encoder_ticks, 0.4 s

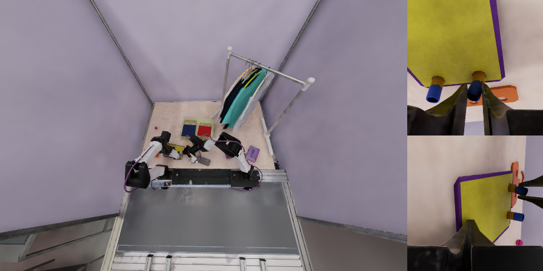R joints 59 126 67 16 -49 -106, 173 189 19, -40 80 -43, 11 52 85, 0. L joints -7 66 36 -57 -2 105, 177 323 48, 4 2 -100, -92 39 -3, 18. Camera -164 -15 962, 47 3 -88, 1 -100 -3
2717,3483,2806,2232,1490,837,0,1963,2796,2453,1394,2029,3247,18

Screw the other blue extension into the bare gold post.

2720,3484,2807,2212,1502,839,0,1957,2821,2464,1380,2011,3231,52
